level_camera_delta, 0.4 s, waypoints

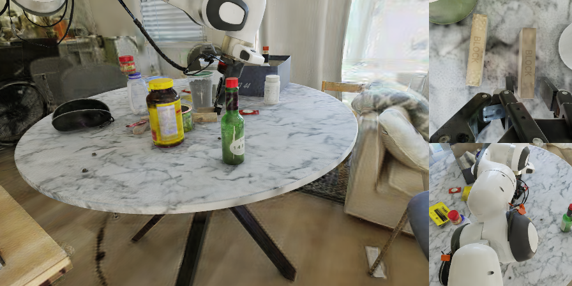R -5 260 775, -34 94 -1, -3 0 100, 38. Camera 280, -2 44 90, 100 5 0

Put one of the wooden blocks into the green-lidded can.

R501500500499501500462
